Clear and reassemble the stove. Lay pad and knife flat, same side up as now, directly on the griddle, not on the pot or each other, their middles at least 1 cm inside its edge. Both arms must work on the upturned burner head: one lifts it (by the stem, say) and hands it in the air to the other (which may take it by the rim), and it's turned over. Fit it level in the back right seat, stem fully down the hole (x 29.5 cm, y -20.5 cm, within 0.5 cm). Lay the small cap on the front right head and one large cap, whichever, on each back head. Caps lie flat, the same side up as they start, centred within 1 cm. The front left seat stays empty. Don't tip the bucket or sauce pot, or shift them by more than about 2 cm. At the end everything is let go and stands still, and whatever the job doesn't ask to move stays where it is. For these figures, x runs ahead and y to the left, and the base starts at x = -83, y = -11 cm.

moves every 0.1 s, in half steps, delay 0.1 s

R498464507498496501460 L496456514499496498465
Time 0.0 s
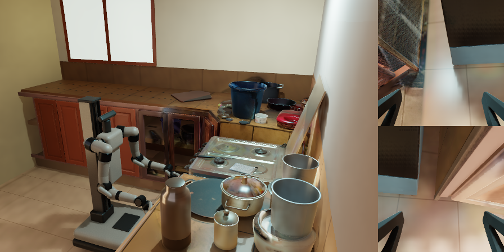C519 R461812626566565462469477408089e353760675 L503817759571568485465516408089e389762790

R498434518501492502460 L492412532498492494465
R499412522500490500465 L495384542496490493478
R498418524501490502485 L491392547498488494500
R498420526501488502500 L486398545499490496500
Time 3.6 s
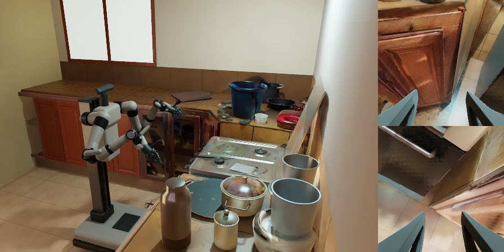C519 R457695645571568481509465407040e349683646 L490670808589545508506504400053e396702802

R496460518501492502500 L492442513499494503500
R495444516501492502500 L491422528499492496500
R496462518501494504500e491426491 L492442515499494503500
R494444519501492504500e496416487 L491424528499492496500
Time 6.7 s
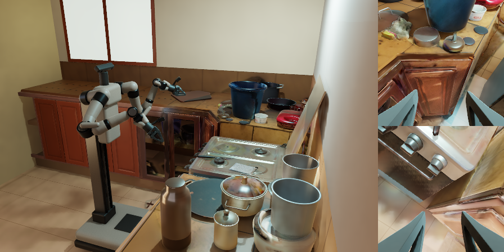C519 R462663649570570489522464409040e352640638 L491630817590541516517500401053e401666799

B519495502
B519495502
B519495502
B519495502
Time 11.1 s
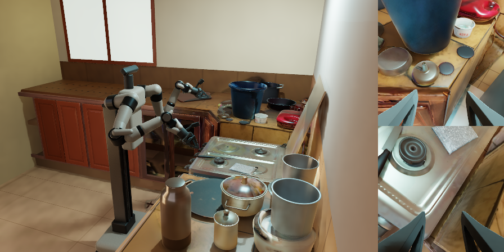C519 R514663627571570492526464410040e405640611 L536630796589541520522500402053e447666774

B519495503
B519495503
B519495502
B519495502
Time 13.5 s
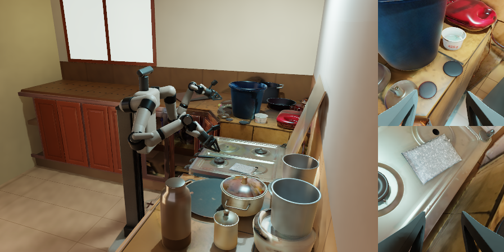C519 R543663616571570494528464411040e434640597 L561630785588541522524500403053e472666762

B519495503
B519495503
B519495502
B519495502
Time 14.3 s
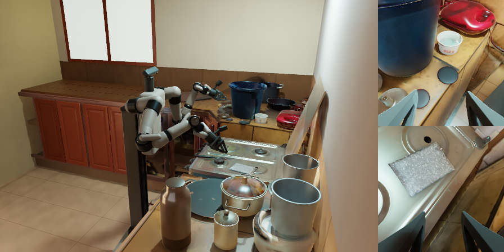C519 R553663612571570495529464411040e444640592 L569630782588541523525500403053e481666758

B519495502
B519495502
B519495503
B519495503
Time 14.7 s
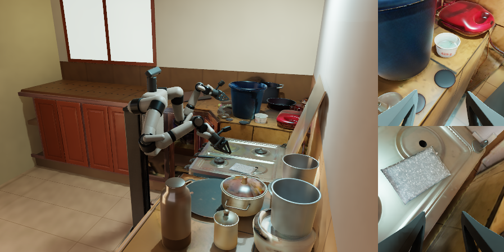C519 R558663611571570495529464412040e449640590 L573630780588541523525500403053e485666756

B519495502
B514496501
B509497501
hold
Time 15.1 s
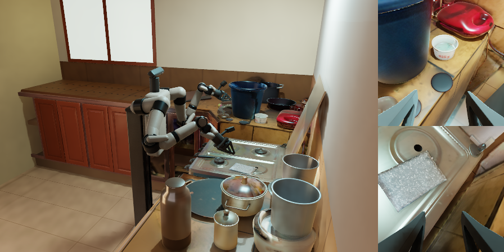C519 R562663609571570495530464412040e453640589 L577630779588541524526500403053e488666754

hold
hold
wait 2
R493502512494486499500
R487504522486470501500
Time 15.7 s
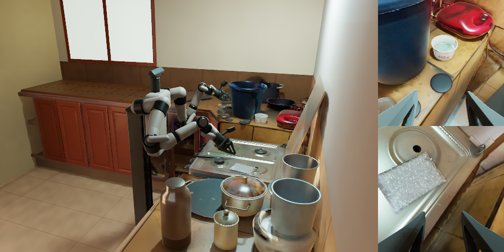C519 R562664610571570497532463413040e452637587 L577630779588541524526500403053e489666754

R482504527481462505500
R484498520478464503500
R487492522480464501500
R483498525480464503500e488420484
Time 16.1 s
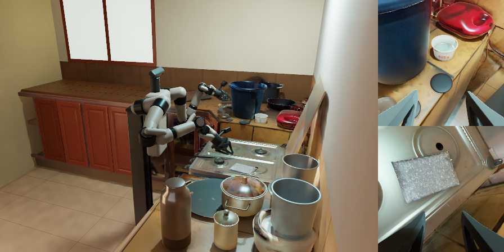C519 R558666616569573507555455430040e449625583 L577630779588541524526500403053e489666754

R483498525480464503500e491424490
R488492519480464501500
R491490514479464499500
R483502525482464502500
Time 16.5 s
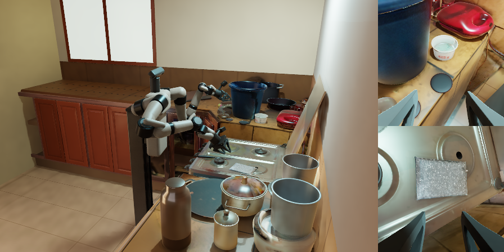C519 R555667621565575514571448453040e447614581 L577630779588541524526500403053e489666754

R482502527482464504500
R484500528482462502500e499458502
R484498527480462503500e501456504
R488496519480464501500
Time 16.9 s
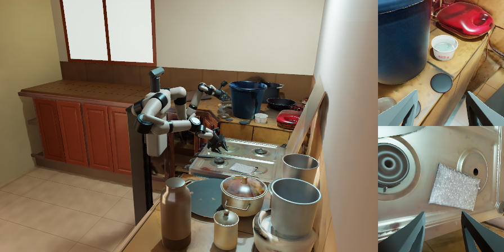C519 R550670628556580522583447480040e446609581 L577630779588541524526500403053e489666754

R494488516479466499500
R485502524482464502500
R483504525482464504500
R485502522482464502500e508476506
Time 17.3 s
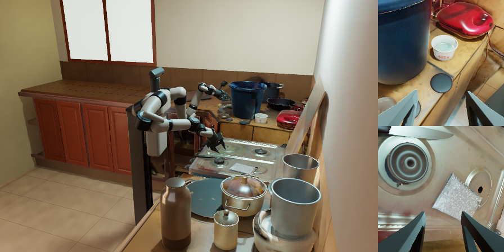C519 R548670632550583524584447509040e446605581 L577630779588541524526500403053e489666754

R485504524482464502500e512476507
R492496525482464500500
R497488530481462498500
R489498531482462502500
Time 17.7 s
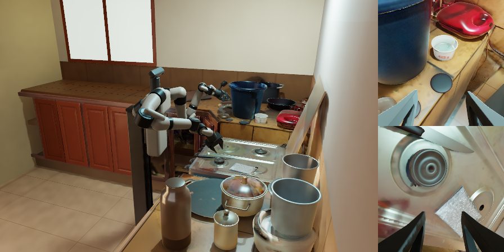C519 R545671636542587525579452537040e448603582 L577630779588541524526500403053e489666754

R487502530482464502500
R487500532484464502500e520492507
R487502532484462502500e525492508
R492496527482462500500
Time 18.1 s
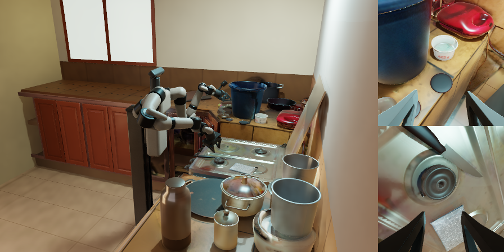C519 R540674641532592523568460561040e451603583 L577630779588541524526500403053e489666754

R493494530482462500500
R489500531482462502500
R489502531482462502500
R489500531482462502500
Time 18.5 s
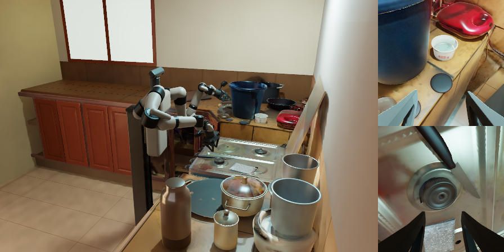C519 R538674646525595518550471582040e455604584 L577630779588541524526500403053e489666754

R488500534484462502500
R487500532484462502500e534498512
R487502532482462502500e536498514
R491498531482462500500
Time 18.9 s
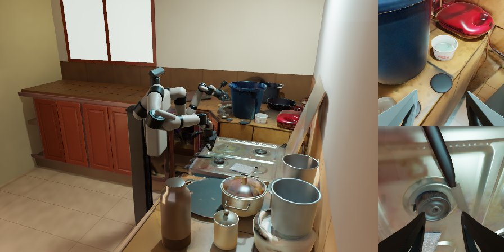C519 R534676651518598512527483595040e461606586 L577630779588541524526500403053e489666754

R493496530485466499500
R492500527488470501500
R494500520488476501500
R499498515494486499500
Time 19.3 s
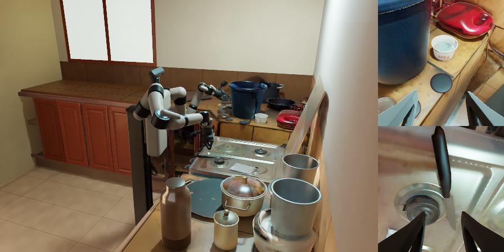C519 R532676655515599506508493599040e467607589 L577630779588541524526500403053e489666754

R497496515494486499500
R497498513492484500500
R496498517492480500500
R496500517492480500500
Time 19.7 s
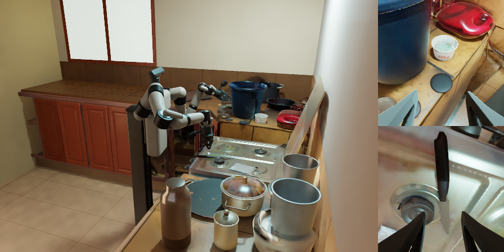C519 R531676657513599503497497600040e470607590 L577630779588541524526500403053e489666754

R498498511494488499500
R500496510498494499500
R503496503
R501496504
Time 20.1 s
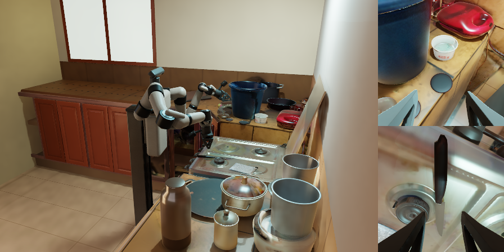C519 R530676658513599501493500600040e472608591 L577630779588541524526500403053e489666754

R501496504
R501496506
R501498504
hold
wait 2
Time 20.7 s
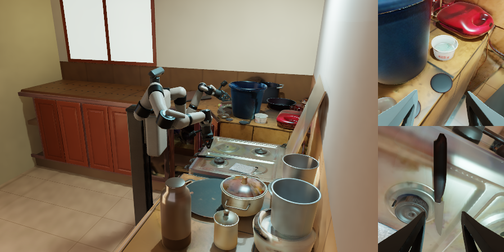C519 R531676658514599501492500600040e472609591 L577630779588541524526500403053e489666754

R501528496500504500500
R501550494500506498500
R495560497502508501500
R492538502503506503500
R501528504
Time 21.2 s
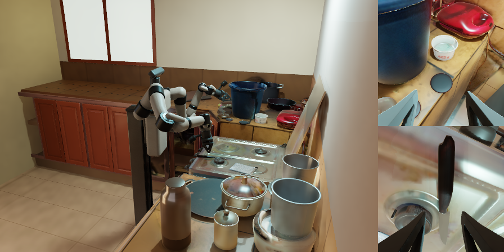C519 R531685656515599499495502600040e472612591 L577630779588541524526500403053e489666754

R503526505
R501530504
R499526504
R499522506
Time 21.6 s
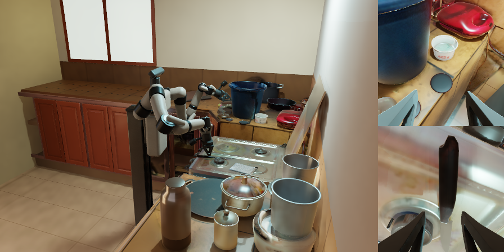C519 R532689656515599498495503600040e472615592 L577630779588541524526500403053e489666754

R499520506
R498518507
R499518504
R499518504
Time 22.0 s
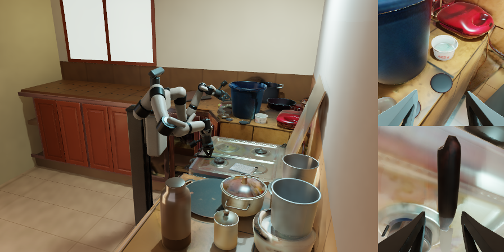C519 R532692656515599498495503600040e472617592 L577630779588541524526500403053e489666754

R499512504504502501460
R498506507504502501460
R497502505502500501475
R497502503502500501484
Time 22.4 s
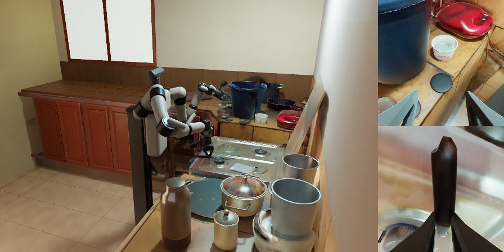C519 R532693656515599499496502600017e472618593 L577630779588541524526500403053e489666754

R497502505502500501484
R497502505502502501484
R499502502
hold
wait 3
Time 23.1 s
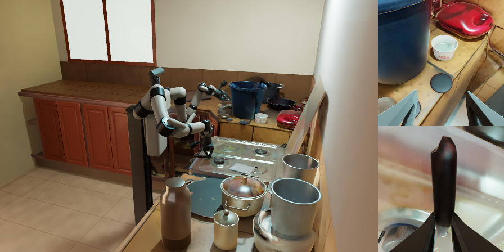C519 R532693657515599499496501600017e472616592 L577630779588541524526500403053e489666754

R498456492
R498410484
R505390470497504497490
R518396457494510493490
R509436451495522497490
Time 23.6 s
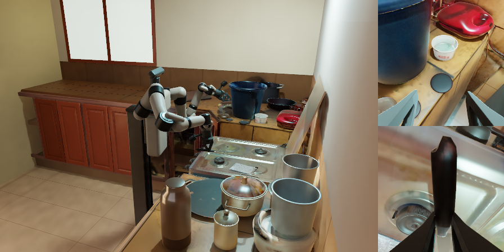C519 R531678655513599501499499600017e469609590 L577630779588541524526500403053e489666754

R508460447495530497490
R505480443496536499490
R505486443496540499490
R505488443496540499490
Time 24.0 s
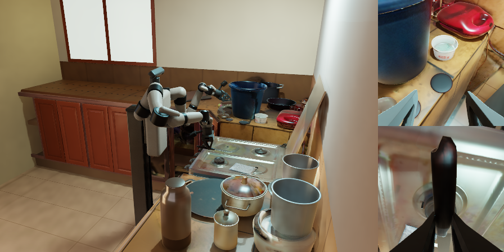C519 R532674646513599498522499597017e464602588 L577630779588541524526500403053e489666754

R503490444496540499490
R501490444498540499490
R499492445498540499490
R497494445498540500490
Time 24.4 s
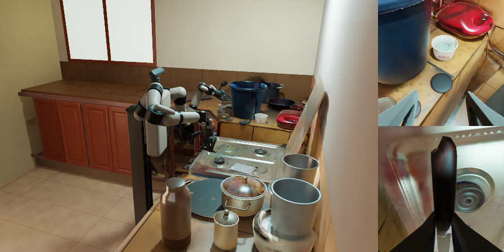C519 R533673635513599493549499587017e458599586 L577630779588541524526500403053e489666754

R498494447498540500490
R500494449498540500490
R498494449498538500490
R498494447499538502490
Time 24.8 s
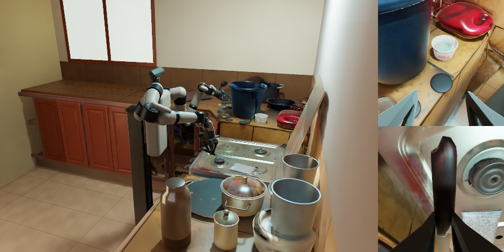C519 R534673626512599490571499571017e454596585 L577630779588541524526500403053e489666754

R497494445499540502490
R498494447496540501490
R497494443496542501490
R497494445499540502490
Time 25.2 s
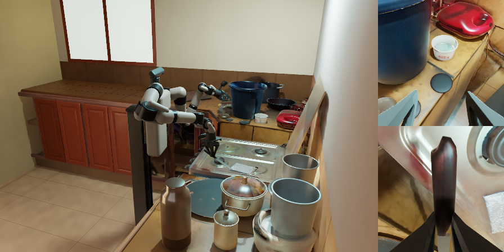C519 R534673617509599488587498549017e451595585 L577630779588541524526500403053e489666754

R497496445499540502490
R499494445499542502490
R501490444498542500490
R501490444498540500490
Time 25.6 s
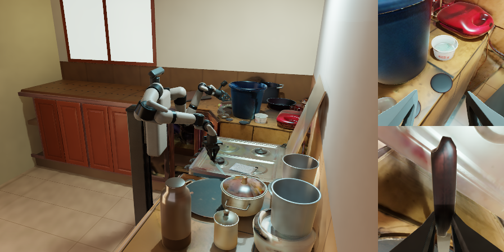C519 R534673608504599486597499523017e450595585 L577630779588541524526500403053e489666754

R498492447498540500490
R498492447498540500490
R500492447500540502490
R502492446500540502490
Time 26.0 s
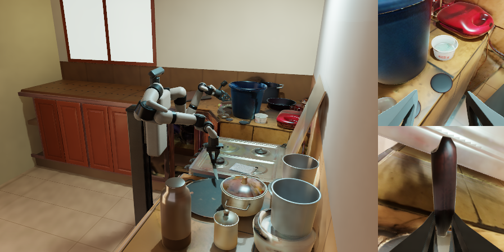C519 R534673597500599486600499495017e450595585 L577630779588541524526500403053e489666754

R502492448500540500490
R501494444500532500490
R503492436500526500490
R505492425500518500490
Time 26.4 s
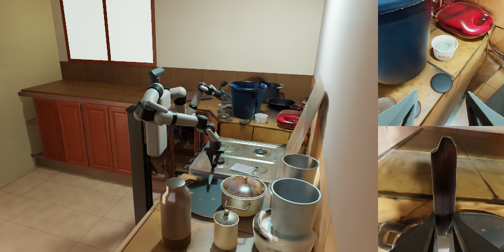C519 R534673585497599485596499472017e451595584 L577630779588541524526500403053e489666754

R503492425500510500490
R503494434500506502490
R500494430
R501492428
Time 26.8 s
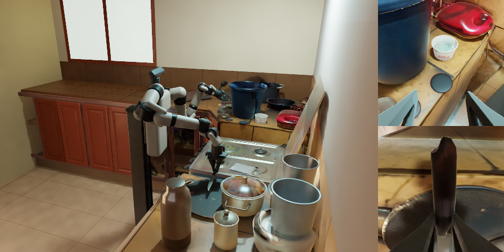C519 R535673571496599486594499467017e451596584 L577630779588541524526500403053e489666754

R501494434
R499494453
R499506471
R501516479
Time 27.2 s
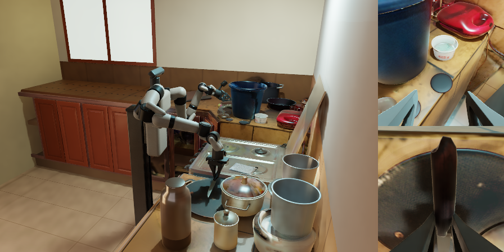C519 R535674561495599486594500466017e451597583 L577630779588541524526500403053e489666754

R502520483
R505514485
R509506487
R509502487
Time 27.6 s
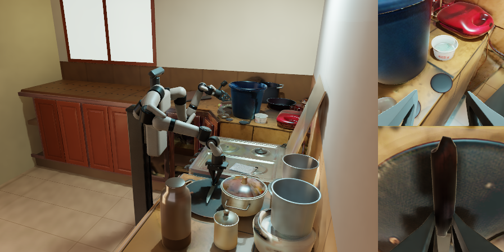C519 R534679558494599487594501466017e452600583 L577630779588541524526500403053e489666754

R508502490
R506502490
R508502490
R508500492
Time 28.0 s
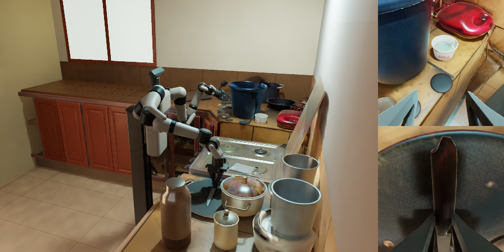C519 R534681556494599486594501466017e453601583 L577630779588541524526500403053e489666754

R507498496
R504496501
R505496503
R505494503
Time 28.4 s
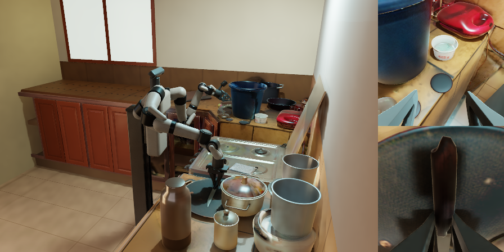C519 R535681556495599486594500467017e453602583 L577630779588541524526500403053e489666754

R505496503
R505496503
R505496503
R502496501
R502496501
R502496500
R501496498
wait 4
R500498500500500500520
R500498500500500500520
R500498500500500500518
hold
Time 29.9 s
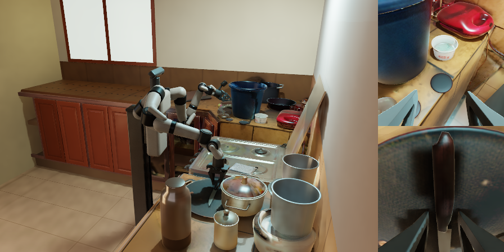C519 R535681556495599486594500467035e454602583 L577630779588541524526500403053e489666754

hold
hold
hold
R508460515500498500540
R517420527500496500540
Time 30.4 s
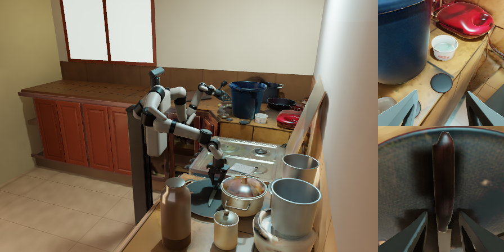C519 R535680556495599487594501467049e453601583 L577630779588541524526500403053e489666754

R529426542500482498540
R533454544500472498522
R529486551500464502511
R528500555499462502500
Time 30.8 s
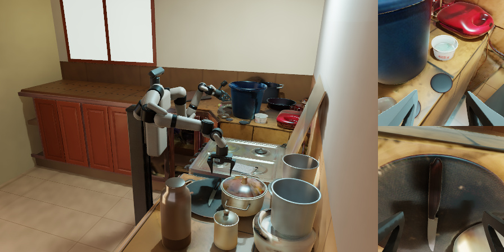C519 R542669565499599486599499483089e454598584 L577630779588541524526500403053e489666754

R534502564500458500500
R534504564500458502500
R535502561500460502500
R537498561500460500500
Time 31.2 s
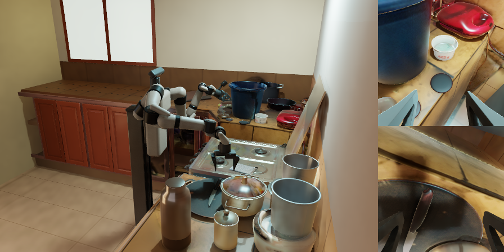C519 R548671577502599486599500513089e458600585 L577630779588541524526500403053e489666754

R538496555500460500500
R537494553498460500500
R538496555498460500500
R537496559500460500500e539504517
